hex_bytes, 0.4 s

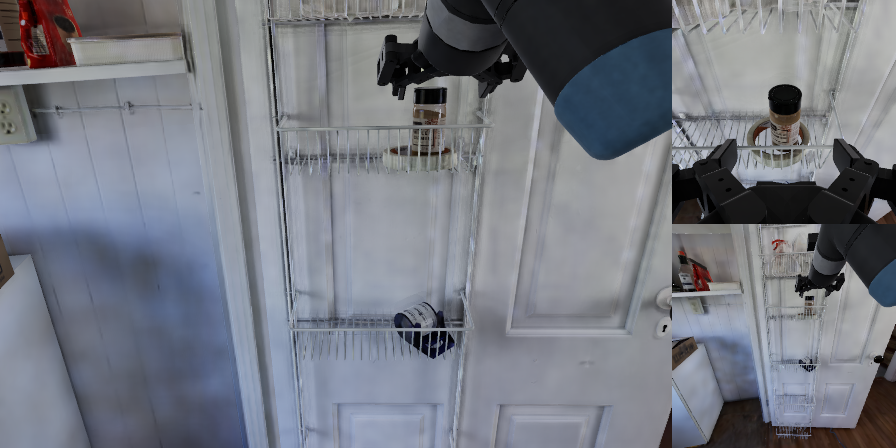R 118 51 538, 5 48 87, 100 0 -6, 85. Camera 398, -1 37 93, 100 3 0

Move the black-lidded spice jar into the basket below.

8338018F18079047FE002
